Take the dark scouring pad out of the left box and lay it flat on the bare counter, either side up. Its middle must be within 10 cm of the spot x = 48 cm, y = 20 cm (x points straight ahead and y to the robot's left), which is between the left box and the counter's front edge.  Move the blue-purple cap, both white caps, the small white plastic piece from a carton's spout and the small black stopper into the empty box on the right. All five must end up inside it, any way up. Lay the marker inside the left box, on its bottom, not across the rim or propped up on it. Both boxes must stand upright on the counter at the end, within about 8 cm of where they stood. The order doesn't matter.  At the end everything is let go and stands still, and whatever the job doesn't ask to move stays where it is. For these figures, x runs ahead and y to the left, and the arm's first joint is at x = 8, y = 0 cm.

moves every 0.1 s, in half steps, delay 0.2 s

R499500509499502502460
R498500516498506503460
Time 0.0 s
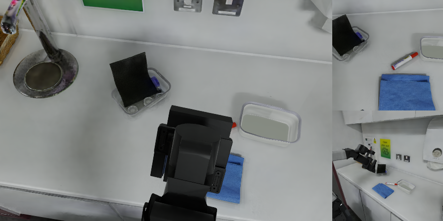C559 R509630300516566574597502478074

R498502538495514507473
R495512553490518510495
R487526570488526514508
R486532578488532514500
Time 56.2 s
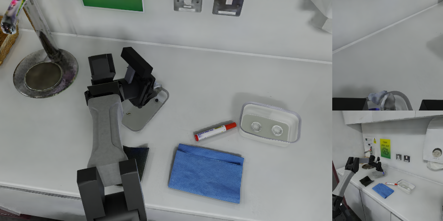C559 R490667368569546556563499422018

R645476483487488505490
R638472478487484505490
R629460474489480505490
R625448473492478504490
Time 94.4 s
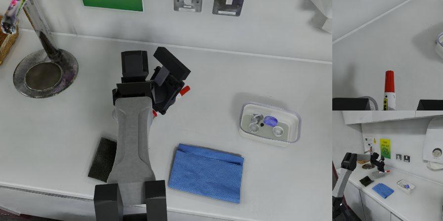C559 R498662357556562554567503426015

R427504509498480496490
R453494508500486497490
R467488508502490497490
R476482510502492497490
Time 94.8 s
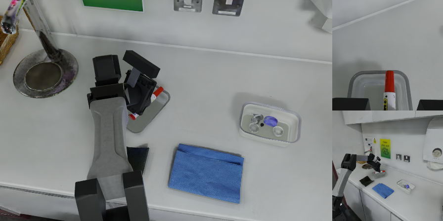C559 R483668358549565558577499436015

R479480509504494498490
R480478511504494498490
R481478509504494498490
R481478509504494498490
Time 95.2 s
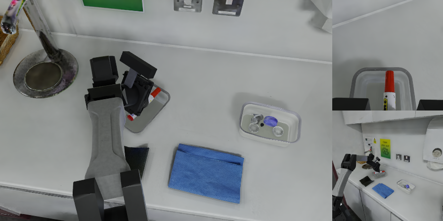C559 R482669358549565558578498437015

R481478509504494498490
R484482508
R492488504
R499496502
hold
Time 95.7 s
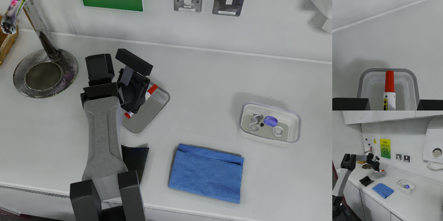C559 R479666359547564561579499439015

hold
R503512500
R503526500
R503544500
R505566493
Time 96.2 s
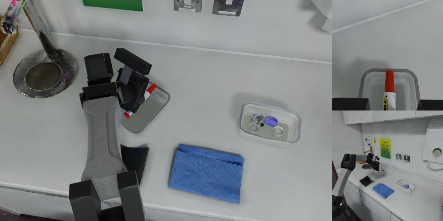C559 R479666360547563561580499440015

R506584485492500497490
R507590480490500497490
R507578480490500497490
R506566485494500498490
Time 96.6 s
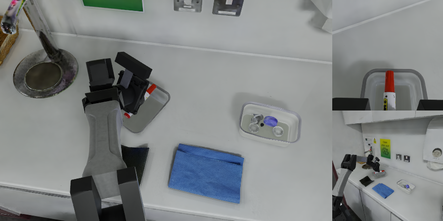C559 R479672361547562563580501440015

R505550489
R505542486
R506534485494500498490
R506528485494500498490
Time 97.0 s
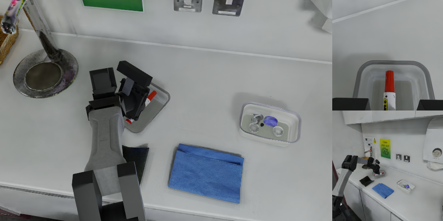C559 R479679361547562563580501440015

R505526486494502498490
R505526486
R505526486
R505522486
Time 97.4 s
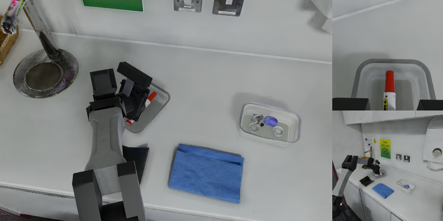C559 R479680361547562563580500440015

R503514492
R501504498
hold
hold
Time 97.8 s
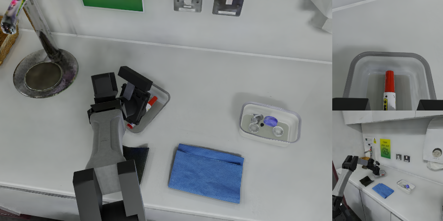C559 R479683359547564561580498440015

hold
R500498500502500501515
R500498500502500501515
R500498500499500502515
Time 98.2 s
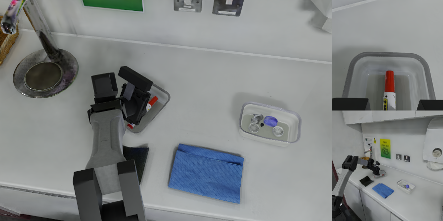C559 R480683359548564561580497440015

R500496500
R499494502
R500494503
R500494503
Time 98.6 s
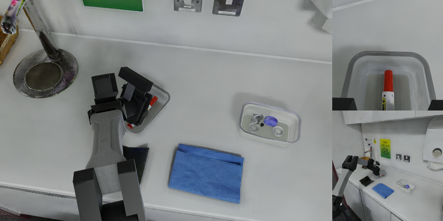C559 R480683359548564560580498440030

R499478504503498502500
R498464506508498503500
R497428508512498504500
R497392508517498504500
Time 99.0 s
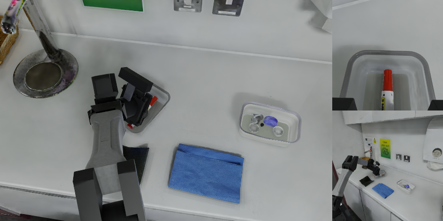C559 R480683358548564560580497439030

R492346494523498506500
R488310486529500508500
R479324468527500507540
R470362452519498504540
R473420449507498500529
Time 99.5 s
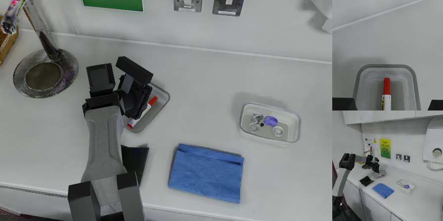C559 R479666357547560565579503439038

R481458454500500500508
R493474468
R500472476
R500466483507502500500
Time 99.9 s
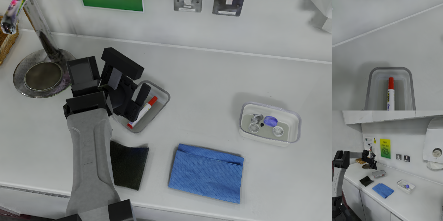C559 R475654351545559567580506441074

R499464487507502500500
R498466489507500500500
R499468492507500500500
R500470490506500499500
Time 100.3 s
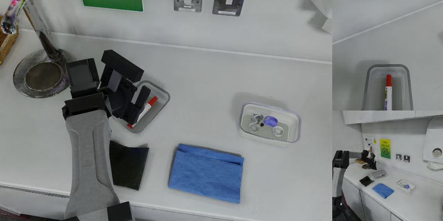C559 R475654350546559567580506440074

R500468490506500499500
R499472494506500499500
R501482496
R502496497
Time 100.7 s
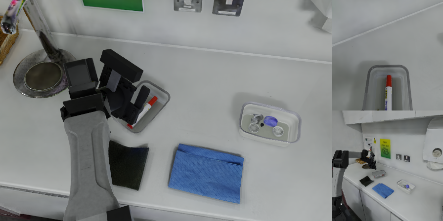C559 R475651349546558568580507440074

R501506498
R500506500
R500504500
R499504502
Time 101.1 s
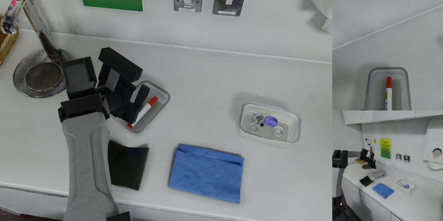C559 R475649348546557568580508440074

R499504502
R499504502
R499504502
R500504500
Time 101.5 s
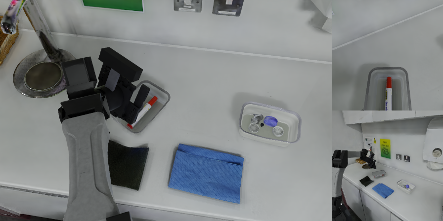C559 R475649348546557568580508440074

R499504502
R500504500
hold
R500504500
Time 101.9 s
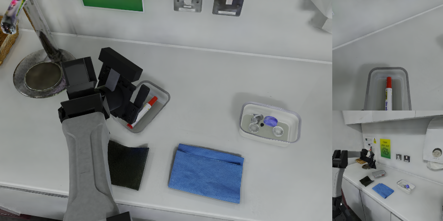C559 R475649348546557568580508440074

R500504500
R500504500
R500504500
hold
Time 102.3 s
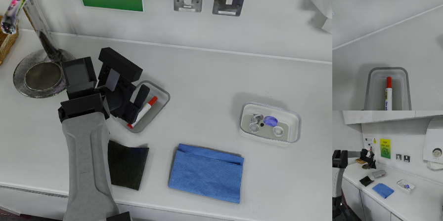C559 R475649348546557568580508440074

done
